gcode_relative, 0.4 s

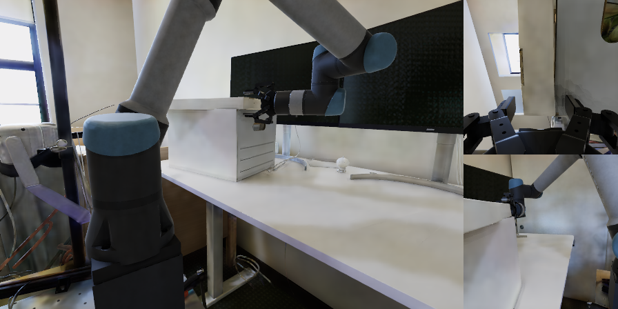R 428 212 280, -46 89 1, -1 0 -100, 63. Camera -57 -426 252, 54 82 -19, 84 -55 0

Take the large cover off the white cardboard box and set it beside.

G91 G1 X-0.1 Y-0.1 Z1.4 A0.0 B0.2 C0.0 S21.7
